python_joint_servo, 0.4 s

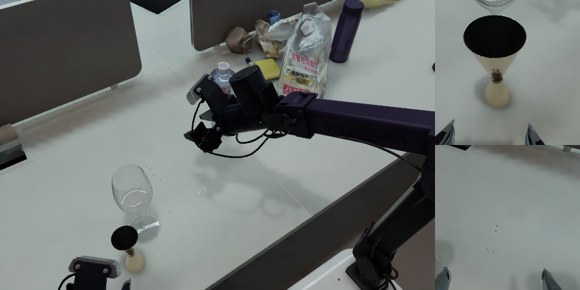R joints 19 83 62 -12 -11 -4, 411 -129 195, 70 45 -55, 50 -86 -7, 63. L joints -22 40 16 -8 16 12, 232 156 99, 64 -57 -52, -67 -75 0, 49. Camera -74 127 768, 55 -35 -76, -54 -84 0
right.servo_j([0.329, 1.454, 1.087, -0.206, -0.199, -0.065])
right.gripper.move(0.063)
left.servo_j([-0.389, 0.698, 0.288, -0.137, 0.284, 0.202])
left.gripper.move(0.049)

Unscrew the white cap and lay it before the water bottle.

right.servo_j([0.197, 1.606, 1.621, -0.802, -0.091, -0.038])
right.gripper.move(0.064)
left.gripper.move(0.050)
